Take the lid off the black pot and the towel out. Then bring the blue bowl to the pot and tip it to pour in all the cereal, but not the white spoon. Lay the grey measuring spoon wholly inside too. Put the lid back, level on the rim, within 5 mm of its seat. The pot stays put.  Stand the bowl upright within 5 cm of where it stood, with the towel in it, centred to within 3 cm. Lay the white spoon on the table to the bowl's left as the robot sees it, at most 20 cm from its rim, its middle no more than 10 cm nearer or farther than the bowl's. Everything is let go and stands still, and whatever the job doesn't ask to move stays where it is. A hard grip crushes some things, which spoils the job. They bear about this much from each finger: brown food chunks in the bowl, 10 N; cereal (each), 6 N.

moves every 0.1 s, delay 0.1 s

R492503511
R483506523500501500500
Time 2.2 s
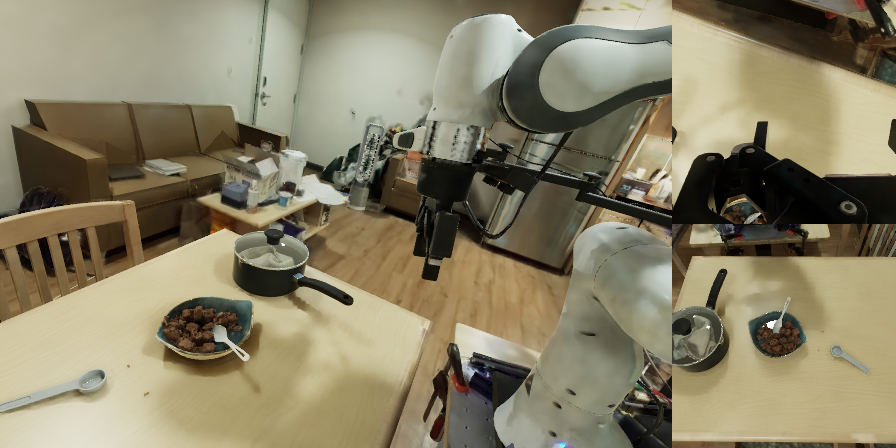C524 R547565364506599488488488401087e654474335

R468511544501503501500
R457515561502504500500
R448518575502505499500
R443521582503505498500
R439522586503506498500
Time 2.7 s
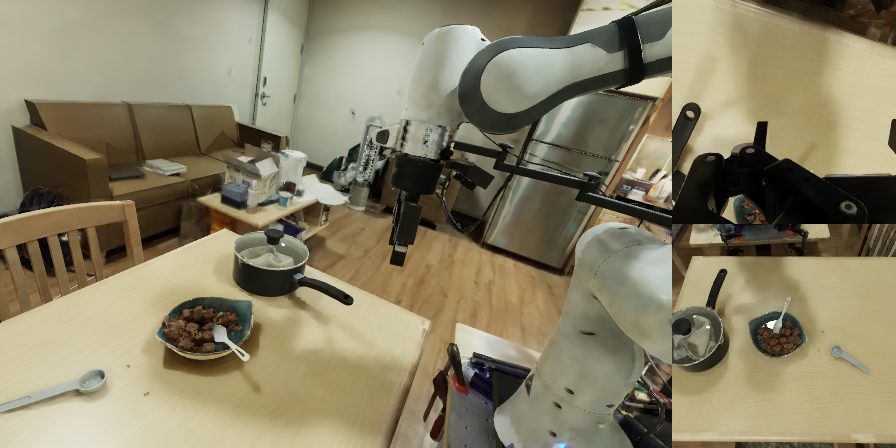C524 R537569378502599489482489402087e641468339

R437523587504506498500
R437523588504507498500
R437523587504507498500
R436523586504507499500
R435523585503508500500
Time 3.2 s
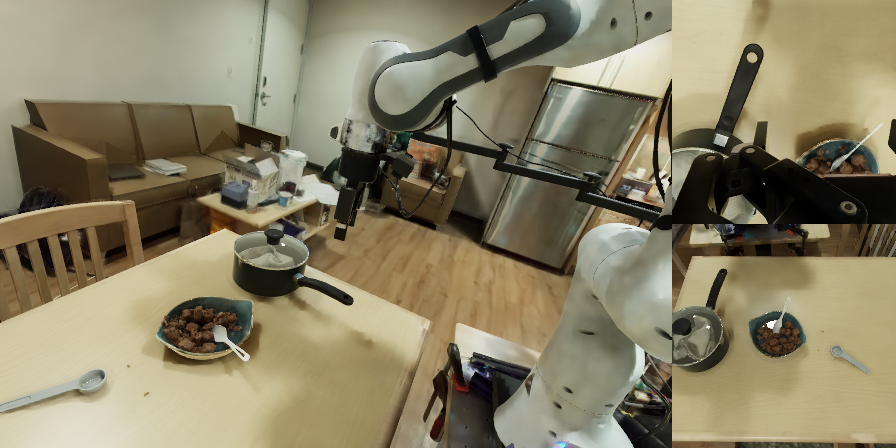C524 R517576407501600493472494404087e609463352

R434524584503508500500
R434524584503508500500
R434525583503507500500
R434526582502506501500
R441525573501505501500
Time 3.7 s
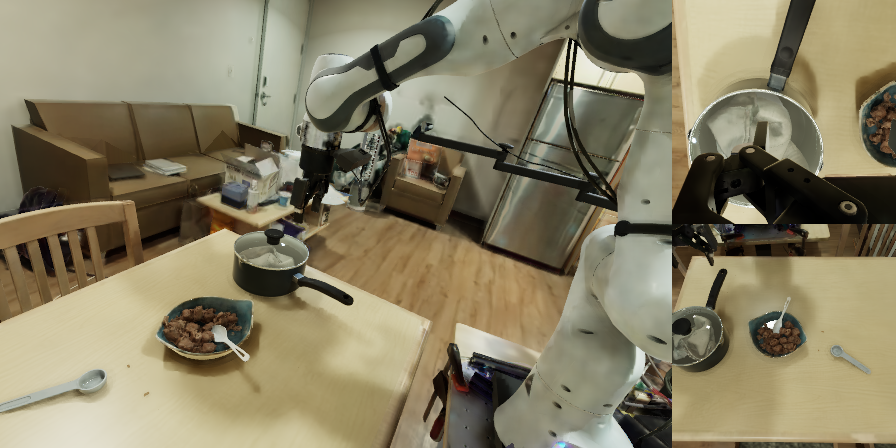C524 R497584436501600498462499408087e581472365

R448524564500504500500
R459519549
R466515538
R474512526499500500500
R480510518
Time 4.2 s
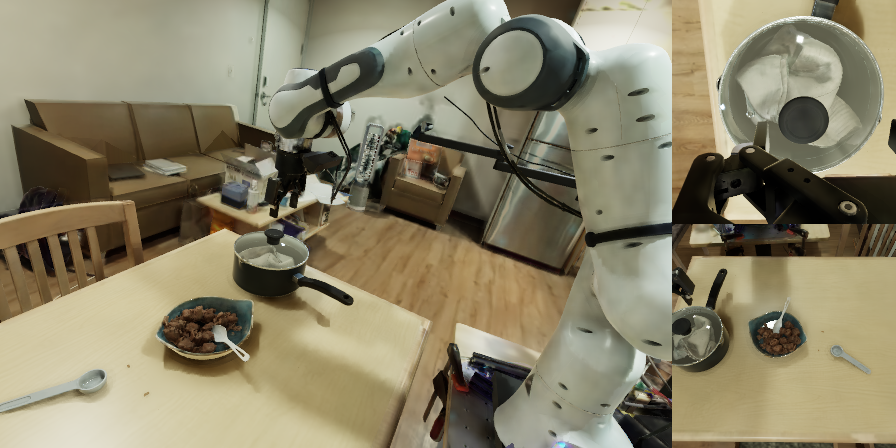C524 R483593456501600501457501410087e564486376

R486506510
R490501505
R493498502
R495496500
R496496499
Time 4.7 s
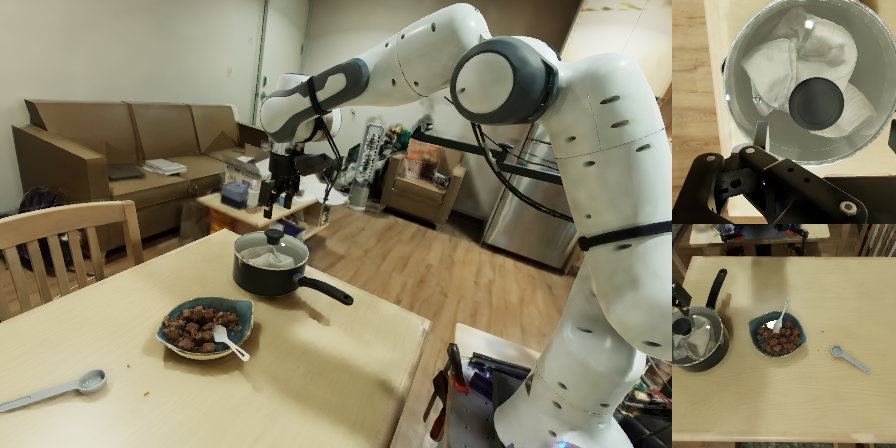C524 R480596460502600502457502410087e560491379

R497497499
R498498499
hold
hold
hold
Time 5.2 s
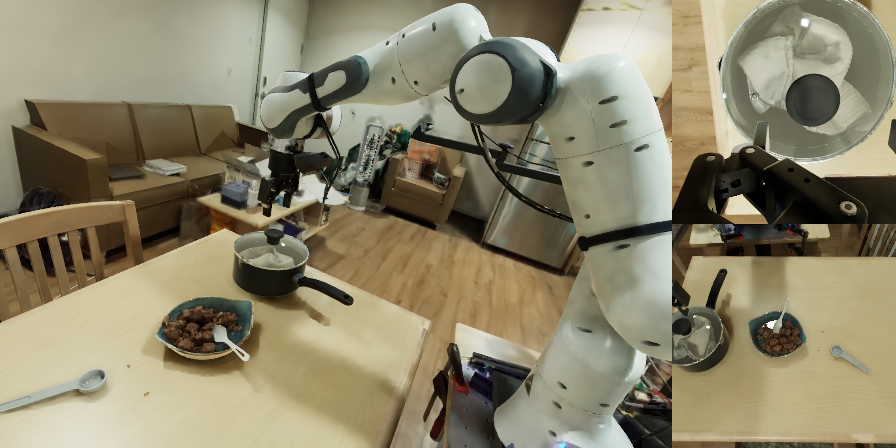C524 R479595460501600500457500410087e560492380

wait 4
R500511501
R500523501
R500533502
R500539503
R499536504
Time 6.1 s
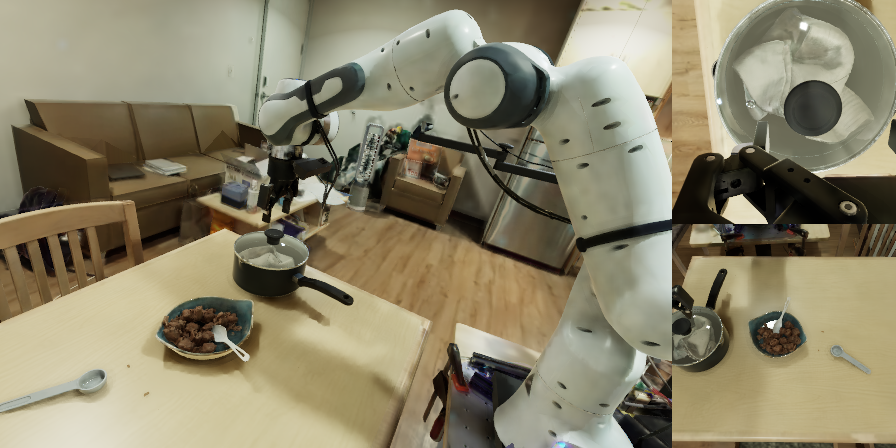C524 R479600459502600498457499410087e559494381

R499531503
R499524503
R498518502
R499514502
R499512502
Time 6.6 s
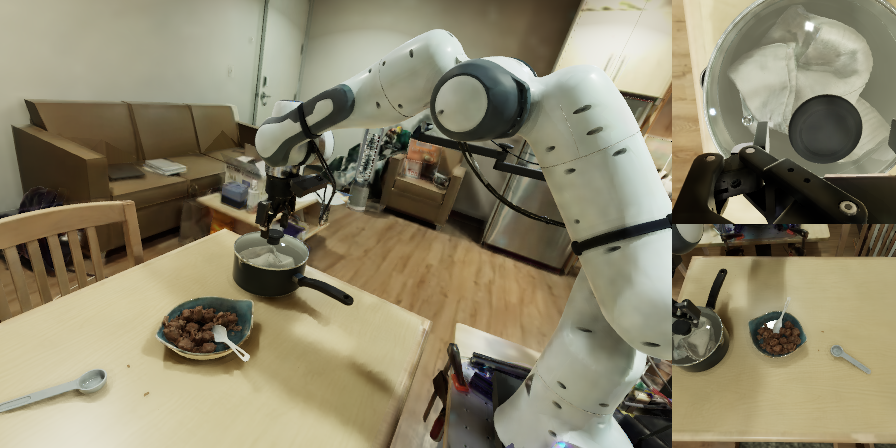C524 R479611460502600498457499410087e556498383

R499508502
R499505501
R499503501
R499501501
R499501501
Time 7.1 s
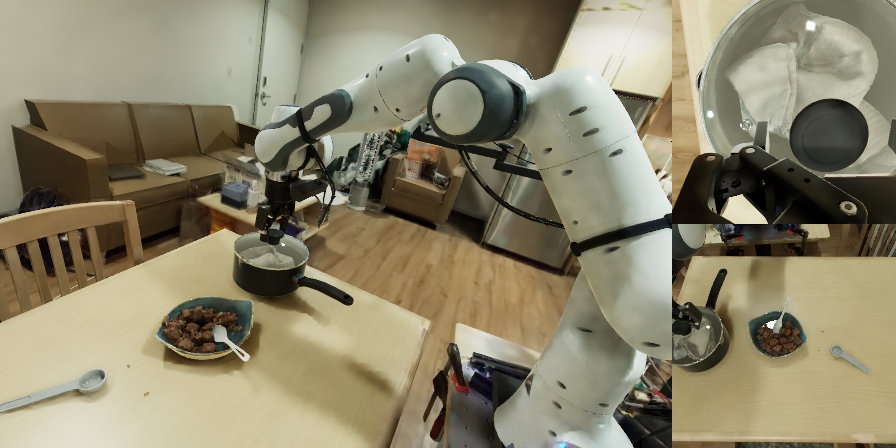C524 R479613460502600498457499410087e556500383

hold
hold
hold
hold
R501499499
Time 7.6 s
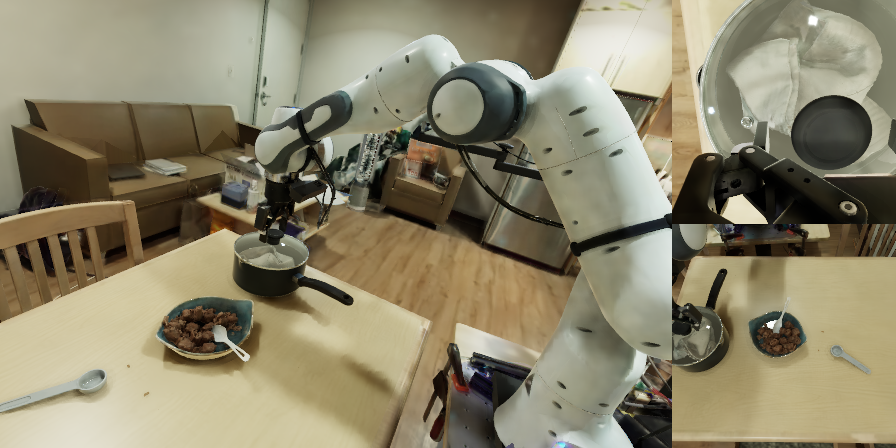C524 R479614461501600500457500410087e556500383

R501498499
R501497499
R501497499
R501497499
R501497499
R501498499
R501499499
hold
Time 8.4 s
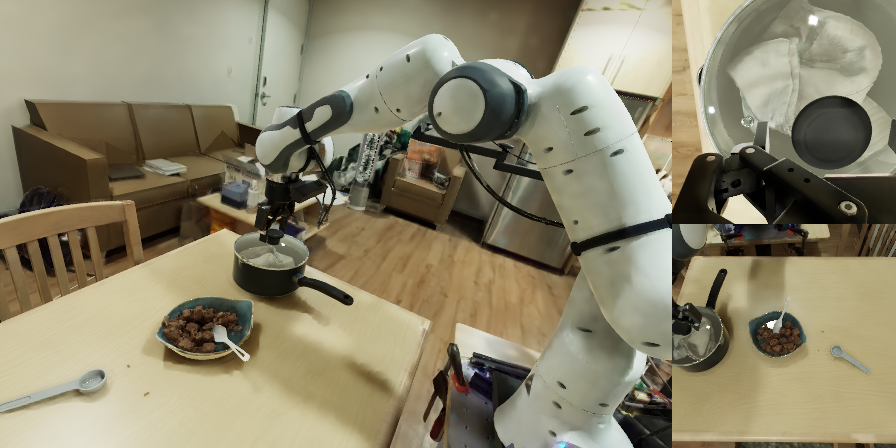C524 R479614461500600500457500410087e556499383

hold
hold
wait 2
R500500500500500500460
R500500500500500500460
R500500500500500500460
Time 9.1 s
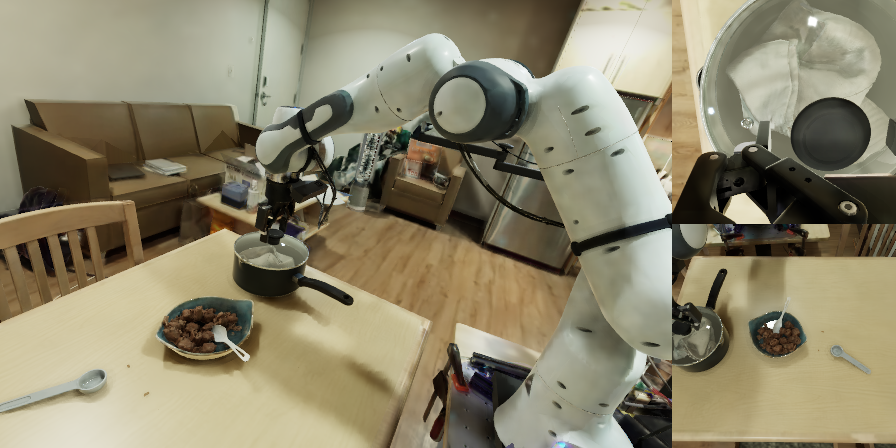C524 R479614460500600500457500410080e556499383

R500500500500500500460
R500500500500500500460
R500500500500500500460
R500500500500500500460
R500500500500500500460
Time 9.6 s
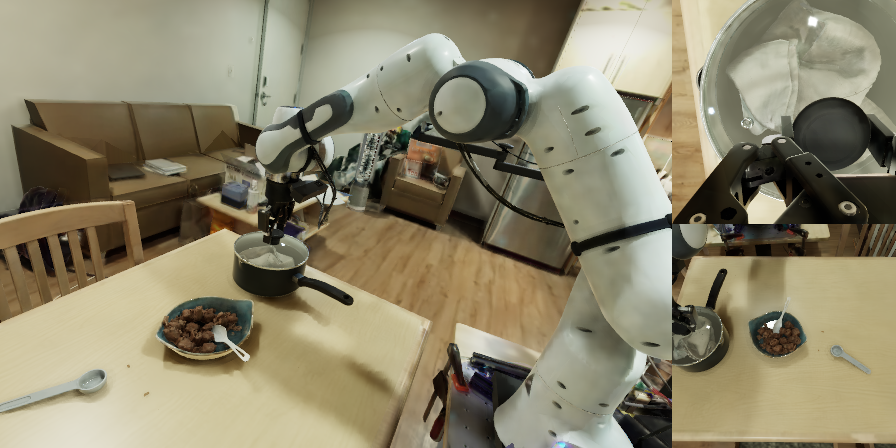C524 R479614460500600500457500410055e556499383

R500500500500500500460
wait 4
R500495500
R500491500
R500486500
R500482500
R500477500
R501474499
R501473500
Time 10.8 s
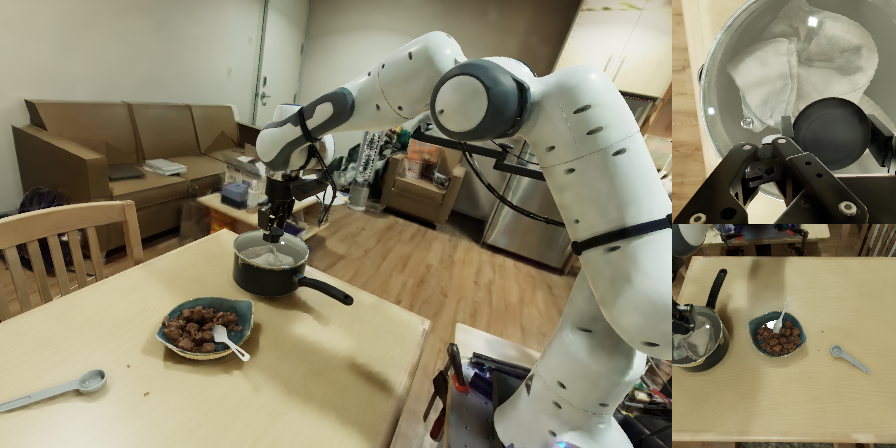C524 R479612460500600500457500410055e557498383

R502473500
R502474501
R502474501
R502467501
R503459502
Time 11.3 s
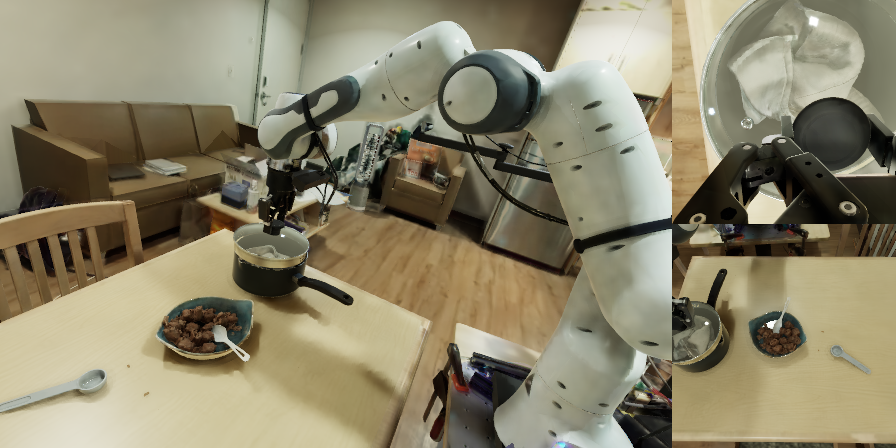C524 R478605460499600499457498410055e558495382

R503441503
R503426504
R503421505502500498490
R503422505503500498490
R509431496503501497490
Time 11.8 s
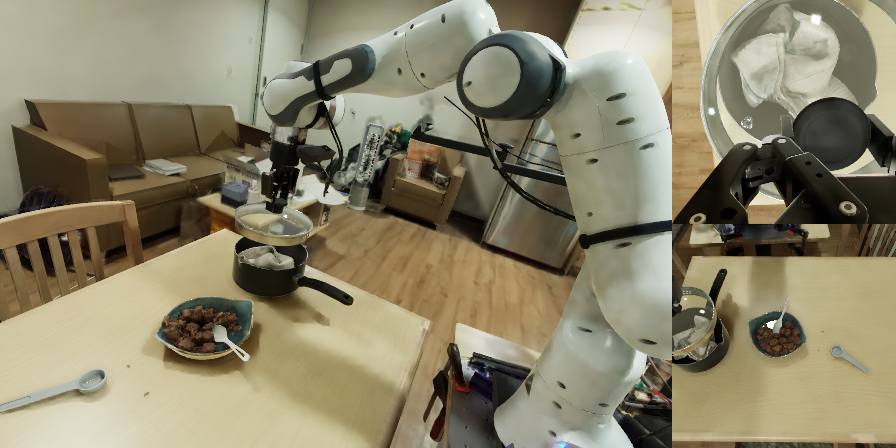C524 R478587459498600497458496409055e563489379

R515440486503501497490
R526447466503502496490
R535451447503502496490
R545458430503503497490
R552462419503503497490
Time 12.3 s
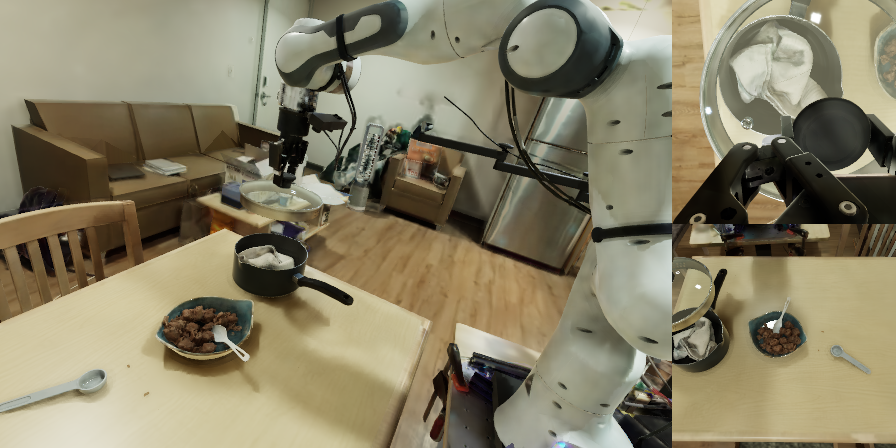C524 R482568449499600497459497409055e572479372

R557472415503503498490
R558480415504503500490
R557494416504503501490
R555504418504503501490
R552518423505503502490
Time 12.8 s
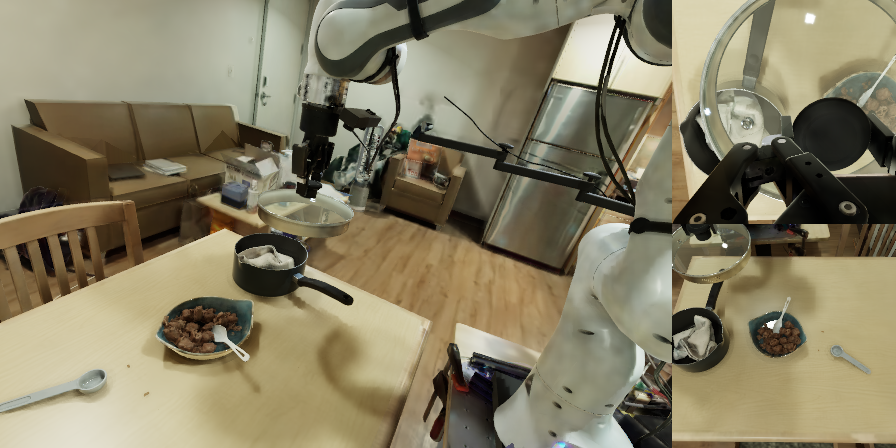C524 R499562417502600496459497409055e595465357

R548528428505503502490
R542543438505502503490
R536554447505502503490
R527565462505503503490
R519573473505503502490
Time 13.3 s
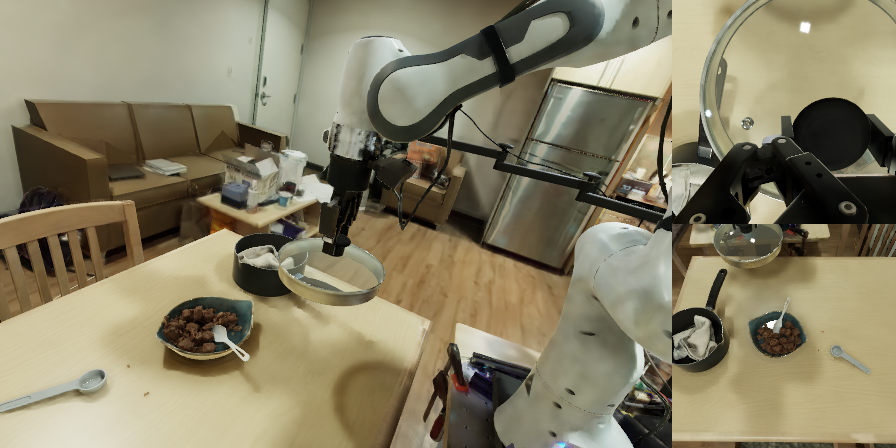C524 R516579389502600496459497409055e612462348

R508575486504503502490
R500575495504502502490
R492569503503502501490
R487563506502503501490
R483552507502503501490
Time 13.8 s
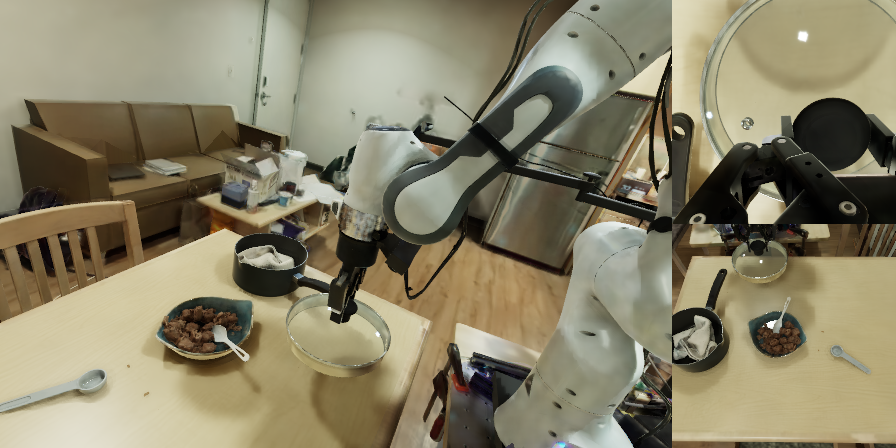C524 R524607382501600498459499409055e603463350

R481544507501502501490
R481534507
R480527507
R479520508
R479517508
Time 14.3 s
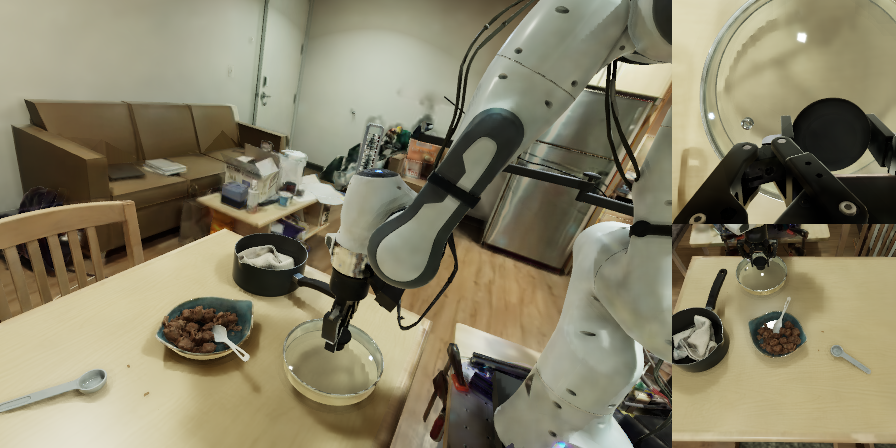C524 R525623382502600499458500409055e587467354

R480514507
R481513507
R482510507
R482509508
R482505508
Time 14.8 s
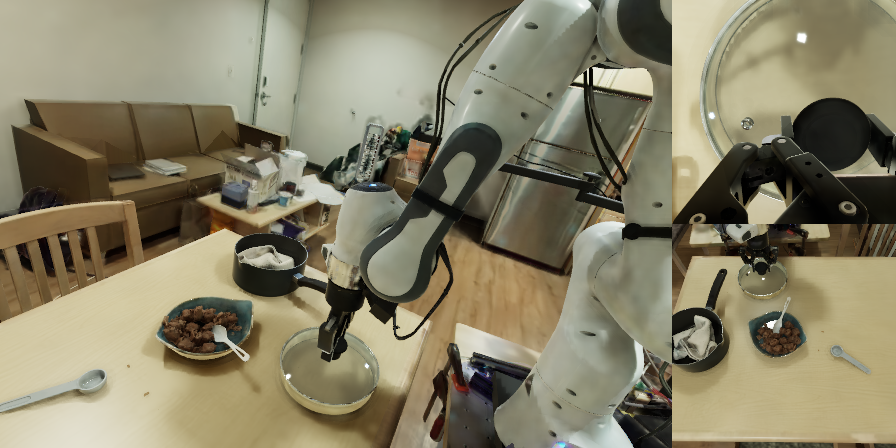C524 R524629381502600499458500409055e581469356

R482502509
R484501508
R485501508
R485500508
R485500508
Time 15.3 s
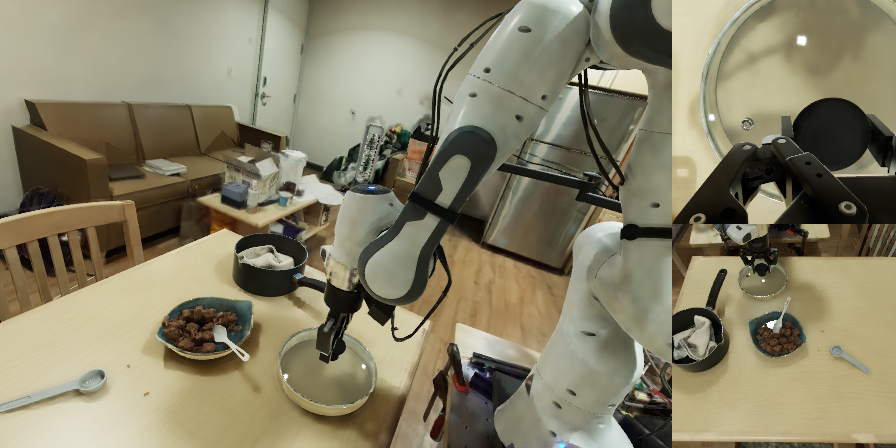C524 R523629382502600499458500409055e579470356

R486500507
R490500505
R495500503
hold
hold
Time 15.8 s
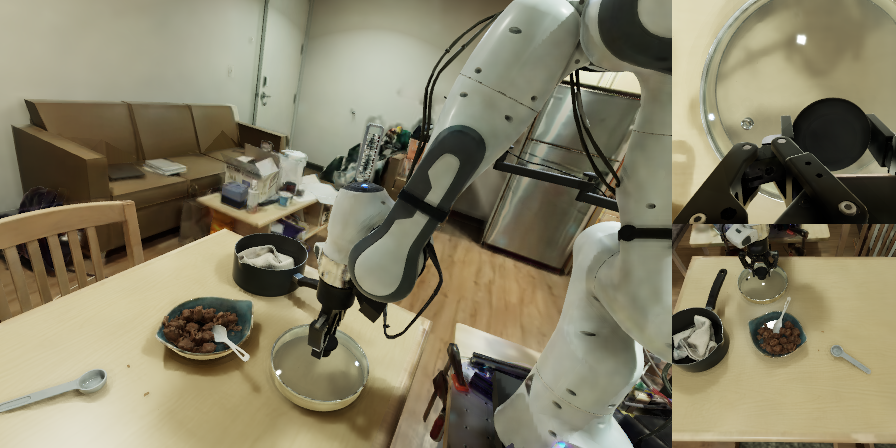C524 R519630383500600499457500410055e577471357

R502500500
R502500500
R502500500
R502500500
R502500500
R502500500
R502500500
R502500500
R502500499
R502500499
R502500499
R502500499
R502500499
R502500499
R502500499500501500524
R502500499500501500524
R502487499500501500524
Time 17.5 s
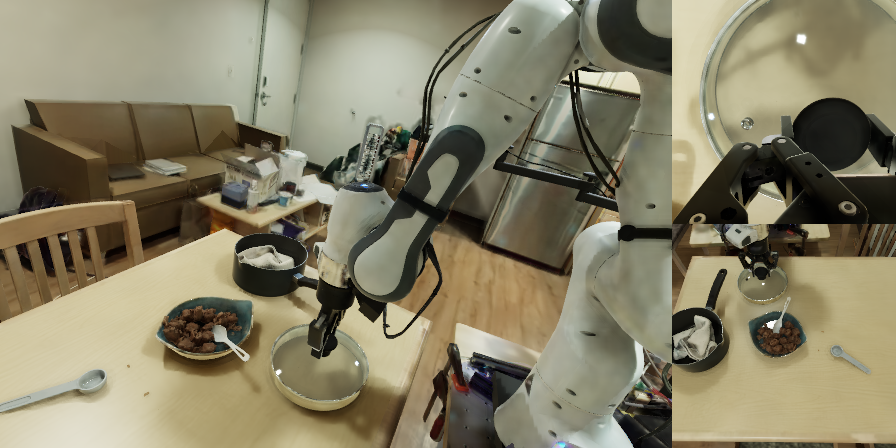C524 R519630384501600499457500410058e578471357

R500474500501500500518
R495462506501500501509
R491454511
R482451528
R473451543500501499500
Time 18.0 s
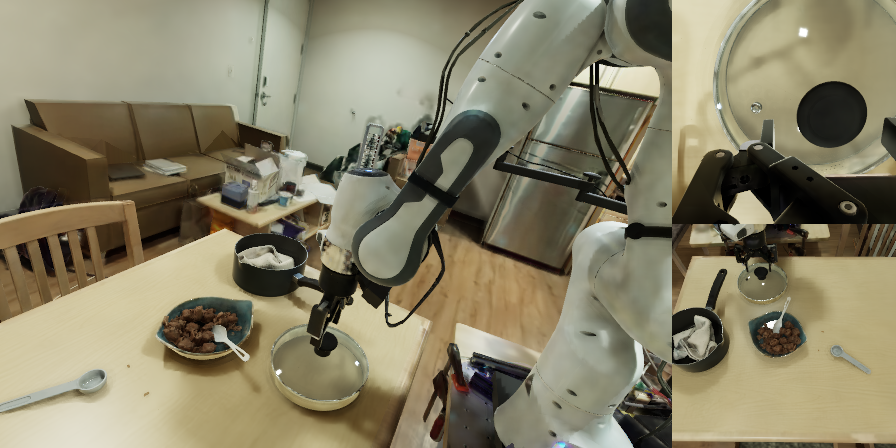C524 R518622386499600500457499410080e583468356

R463456561500502498500
R458462573
R454470580501501497500
R451478582501501497500
R448487582501501496500
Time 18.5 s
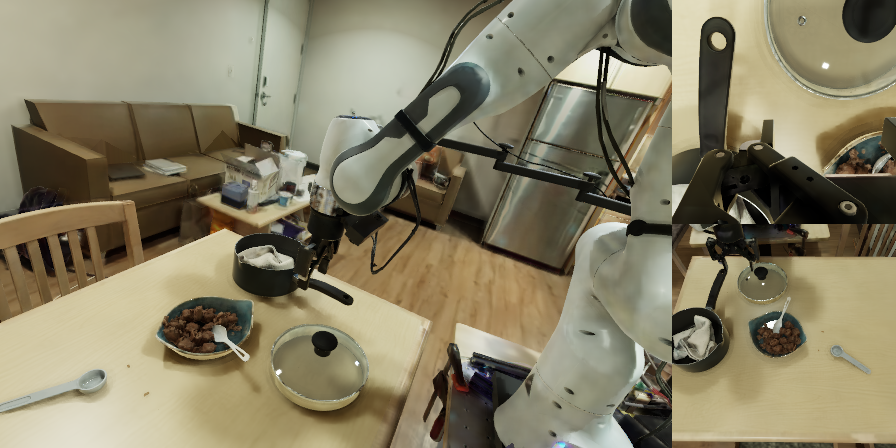C524 R507605407497600500454498411080e587468358

R445493582500501496500
R444497582499501496500
R443500582499501496500
R448504574499501496500
R453508565499501497500
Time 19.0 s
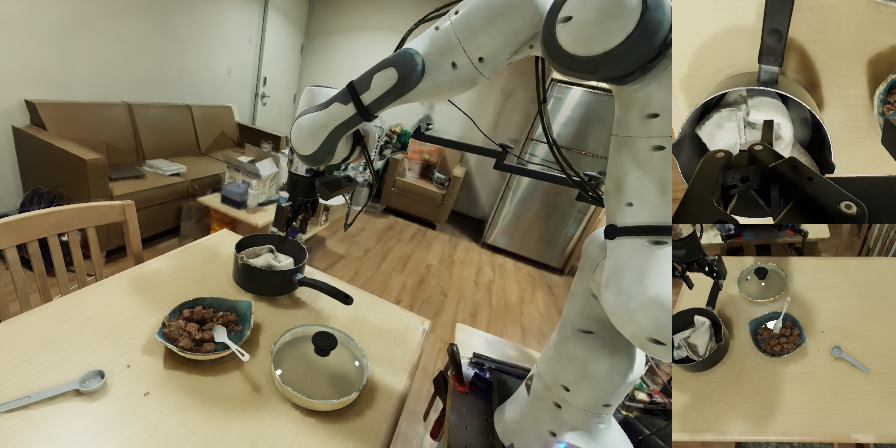C524 R493598433497600501452499412080e575475367

R461512551499501497500
R467513540499500497500
R474515529
R480515521
R485513513
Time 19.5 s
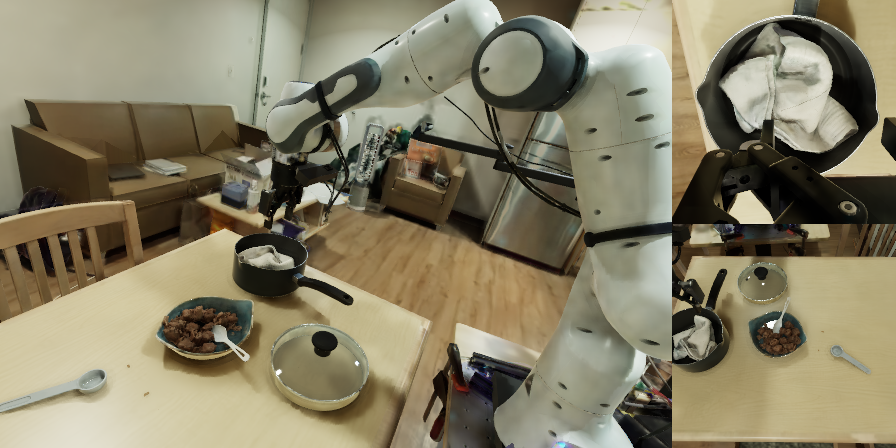C524 R481599452499600501451500413080e564487376

R490510507
R493507504
R494505502
R495505501
R496505501
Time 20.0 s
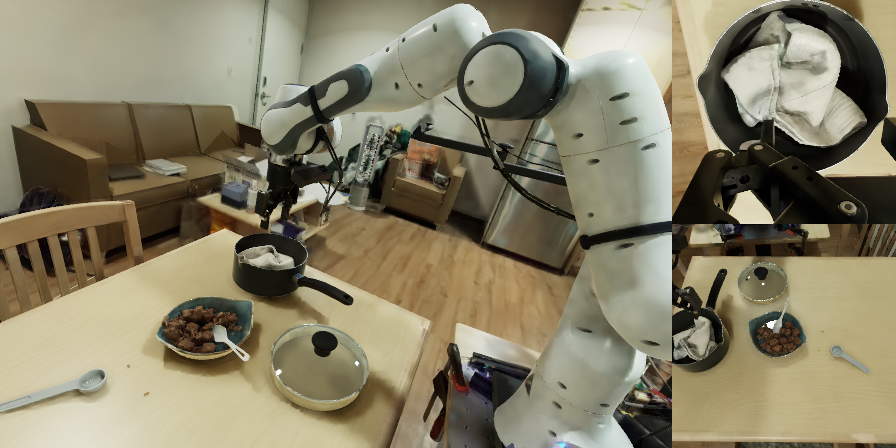C524 R479601455499600501451501413080e561490378

R496505501
R497505501
R498503501
hold
hold
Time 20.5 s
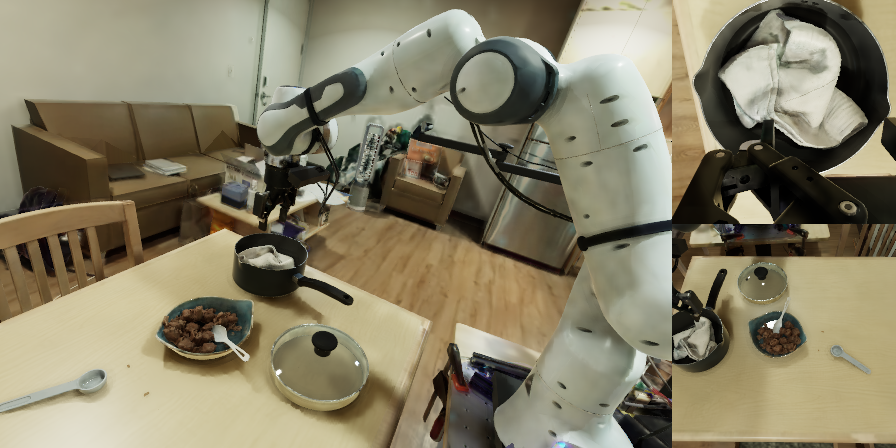C524 R478602455501600500451500413080e560492379

R500498499
R501498499
R501499499
R502499499
R502499499
R502499499
R502499499
R502499499
R502499499
R501499499
R501499499
R501499498
R501499498
R501499498
R504511497
R506524496
R508541496
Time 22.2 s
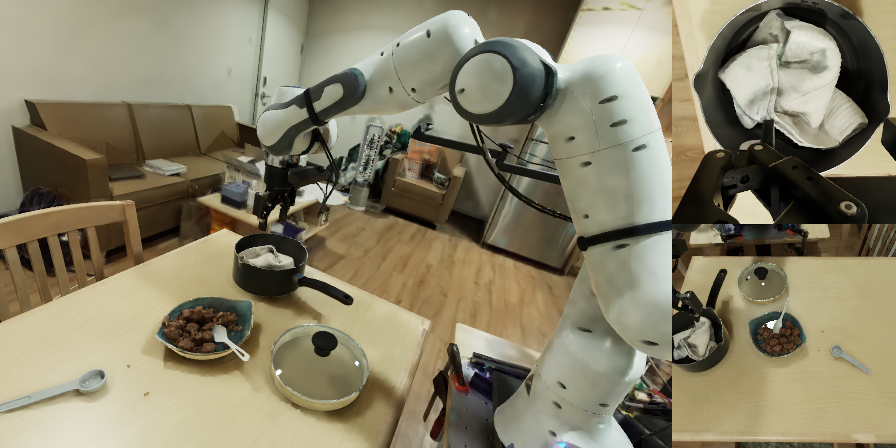C524 R479603455501600499451500413080e559493380

R507553497
R503556500
R499555503
R495547505
R493540506501499502500
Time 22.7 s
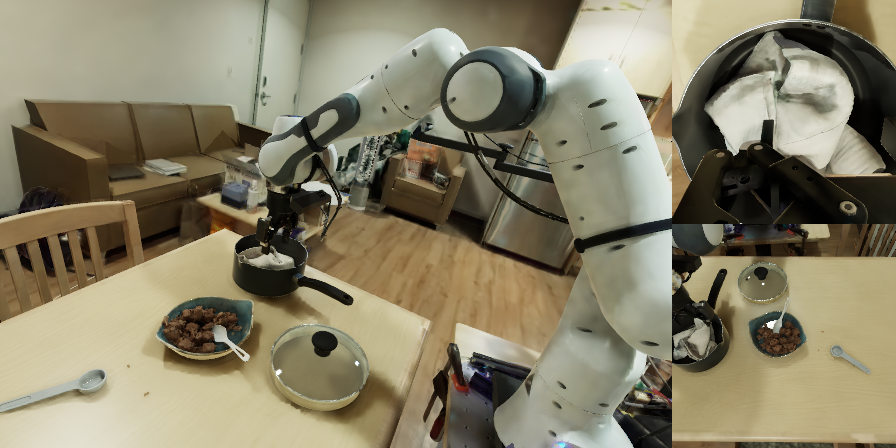C524 R483619452503600499450500413080e558496381

R492533507501498503500
R492528508501498503500
R492523508501498503500
R492521508501498502500
R491519508501498502500
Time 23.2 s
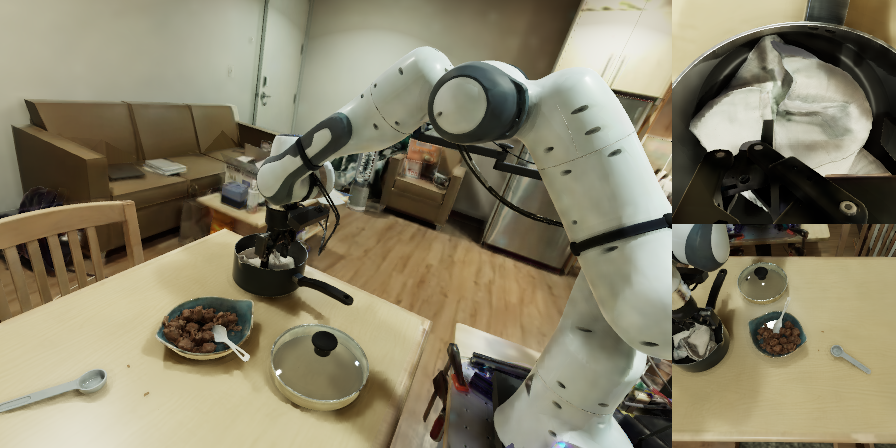C524 R483628452502600498450500413080e555500383

R490518508501498502500
R490515509501498503500
R490512509501498503500
R490509509501498503500
R490508509501498502500
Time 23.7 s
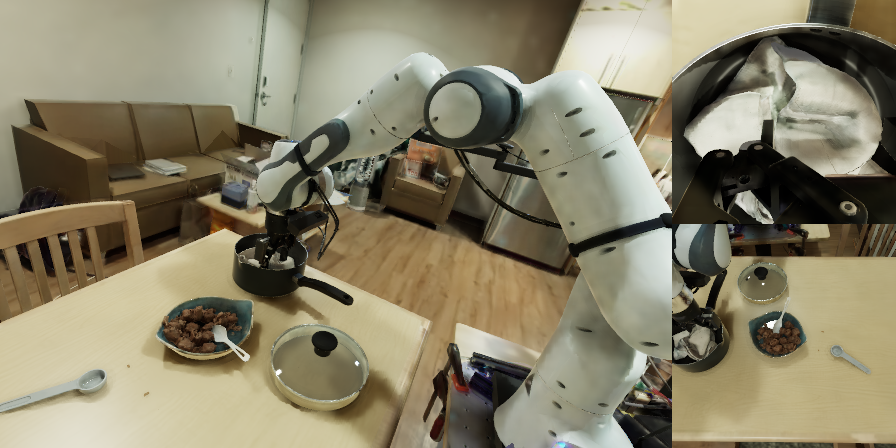C524 R483631451502600498450500413080e554502383

R490508508502499502500
R491508508501498502500
R492508507
R495507505
R497505504
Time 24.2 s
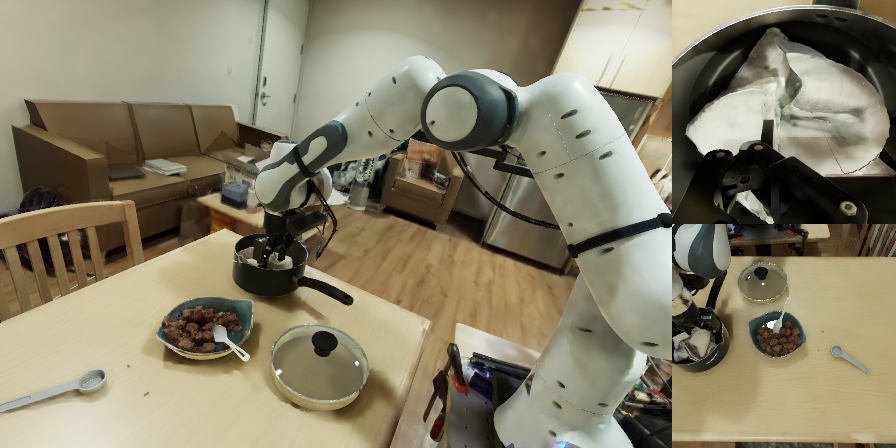C524 R481632453501600499452500413080e554503384

R499504502
R500503501
R500503500
R501502500
R501502499
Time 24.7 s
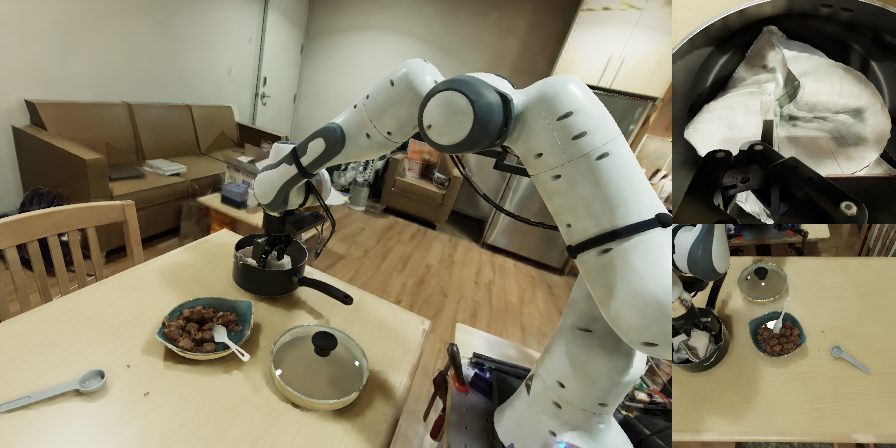C524 R481633454500600499452500412080e553504385

R501502499
R501502499
R501502499500501500460
R501502499500501500460
R501502499500500500460
R502504496500500499460
R502505493500500499460
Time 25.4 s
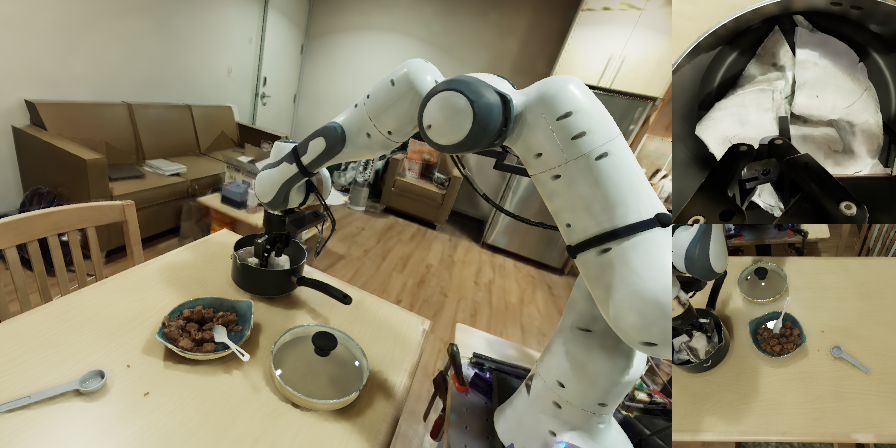C524 R480632455499600500452500412055e554504385

R503506493499500499460
R503506493499500499460
R503506493499500499460
R503506493
R503506493
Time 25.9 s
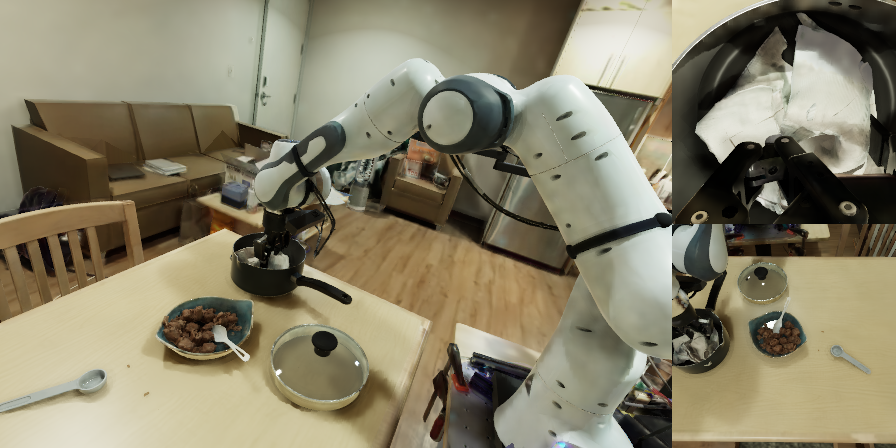C524 R480632455499600500452500412052e554504385

R503506493
R503506493
R503492493
R503479493
R504460493
R504441492
R506427492499500498460
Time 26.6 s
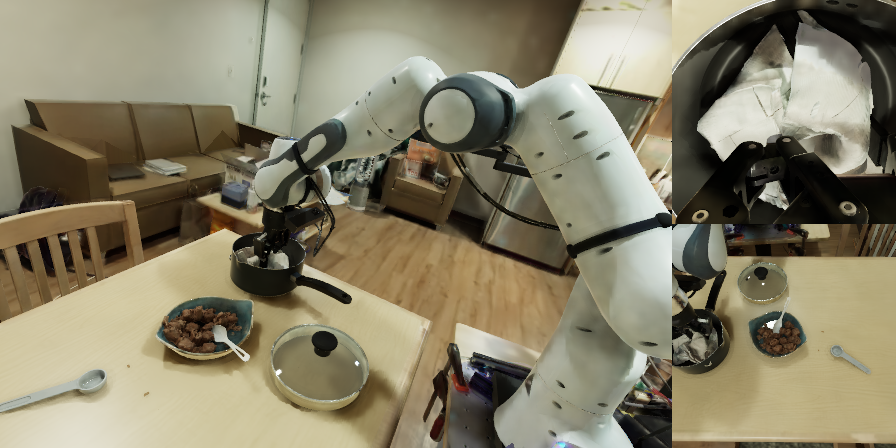C524 R479629456499600500452500412049e554503384

R508418492500500498460
R510418491500500497460
R513422491500500496460
R516433484500500495490
R518442479501499495490
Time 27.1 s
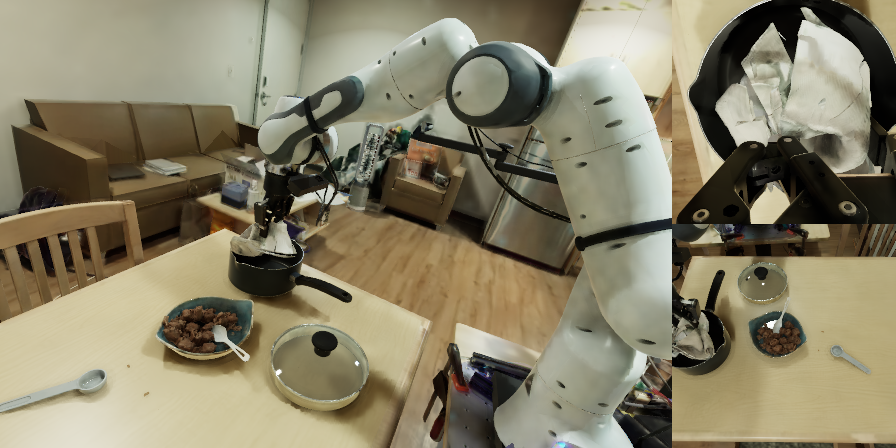C524 R477605455496600499452497412049e560493380

R522452460501498495490
R526459442502498495490
R532467422501497495490
R536471408501496495490
R538477402502495497490
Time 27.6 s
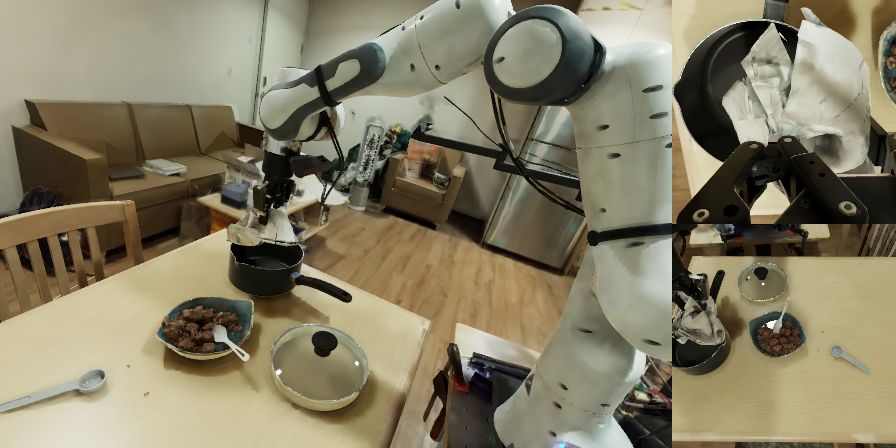C524 R477592441498600498457497410049e566483372

R539482400503495498490
R541488401503494498490
R541491402503493498490
R541494405503493499490
R540496407503493500490
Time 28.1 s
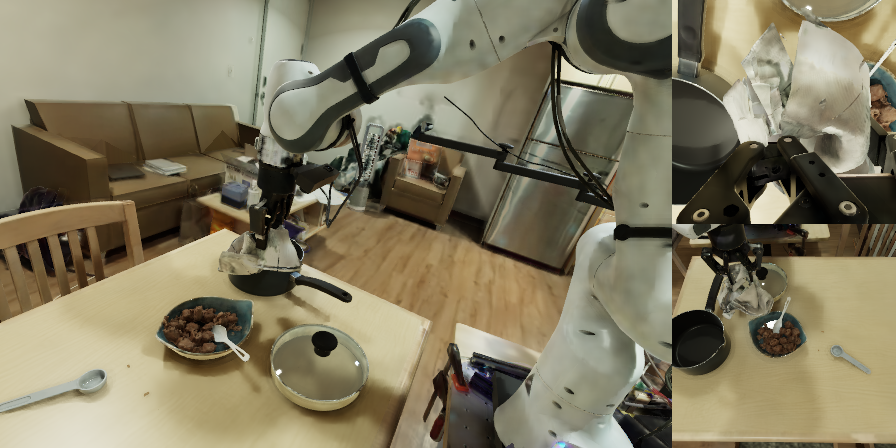C524 R482590406500600497467497406049e578471359

R539499409503493500490
R538501410503492500490
R537503412504492500490
R536505414504492500490
R535508415504492500490
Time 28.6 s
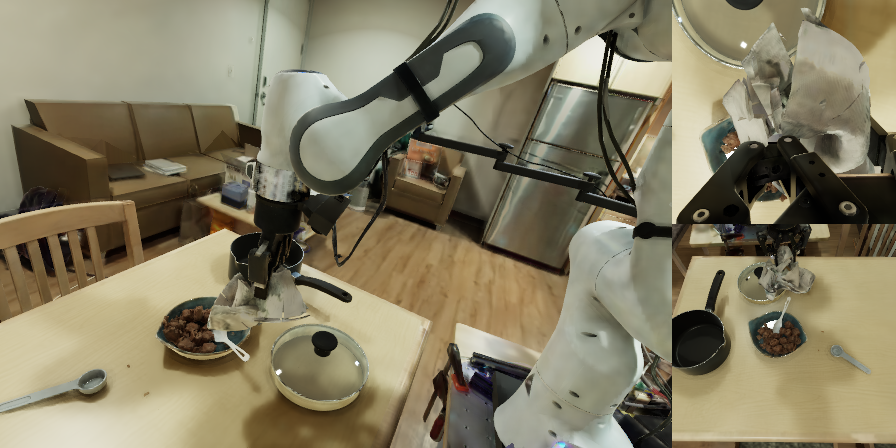C524 R488593370500600496479497402048e588466350

R534510417504493500490
R532513419504493501490
R531516421504494501490
R529521424504494501490
R528526427504495501490
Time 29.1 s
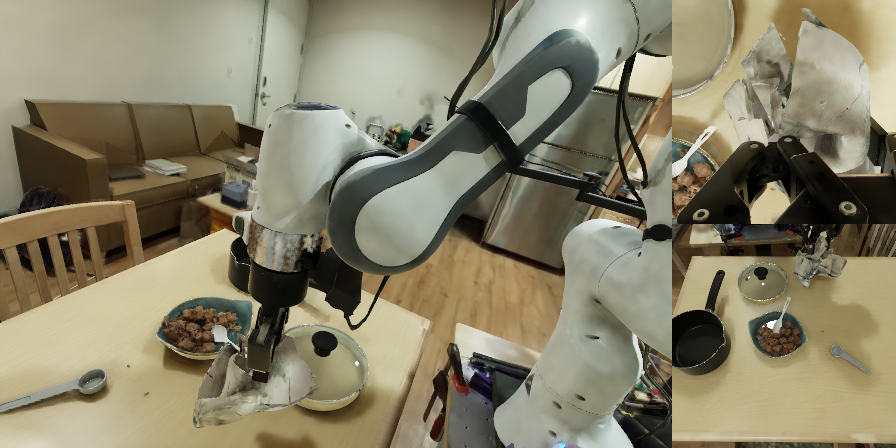C524 R495600336501600497490497401048e590465344

R523532439504496501490
R519538450504497500490
R514540470503498500490
R510541485503499500490
R507536497
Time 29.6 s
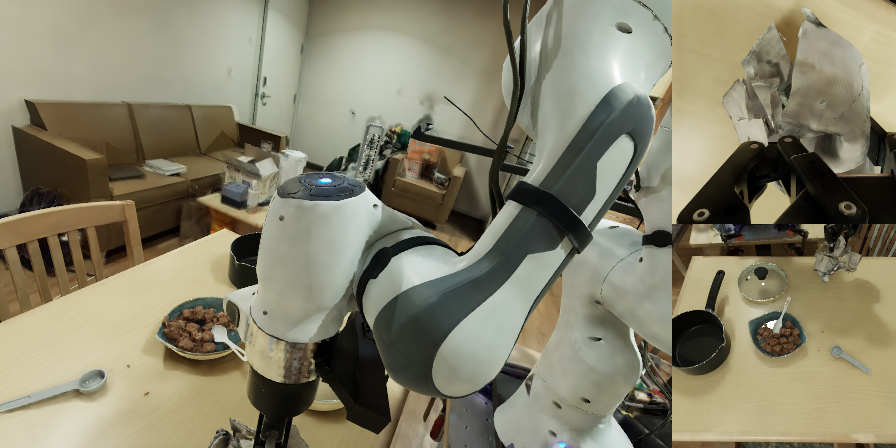C524 R501612313500600497497497400048e584468339

R506531503503501500490
R505523504503501500490
R503518505503501500490
R502512505503501501490
R502510504503501501490
